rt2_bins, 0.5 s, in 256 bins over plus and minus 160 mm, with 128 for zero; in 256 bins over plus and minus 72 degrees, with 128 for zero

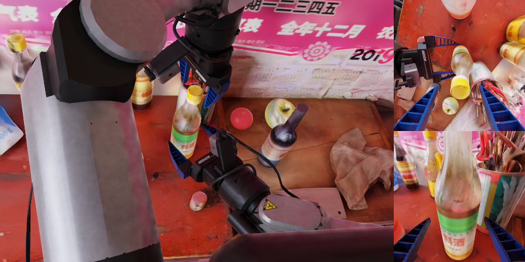R 453 75 87, 84 49 -22, 51 -86 0, 92. L 465 77 253, -1 -1 -100, 86 51 -1, 69. Camera 9 218 825, 52 -19 -83, -10 -98 16

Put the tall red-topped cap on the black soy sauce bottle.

0 116 121 139 128 128 128 46 129 129 142 129 128 148 80
